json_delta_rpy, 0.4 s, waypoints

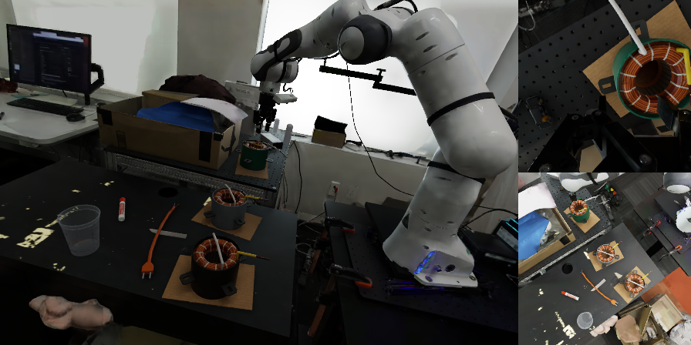R 496 -520 243, -2 1 -100, 50 87 -1, 62. Camera 406 577 572, 6 -90 -44, -98 -14 16

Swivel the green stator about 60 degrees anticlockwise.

{"arm": {"position": {"x": -7.0, "y": 7.1, "z": -74.4}, "rotation": {"roll": -0.7, "pitch": -1.1, "yaw": 0.2}, "grip": 0.70}}
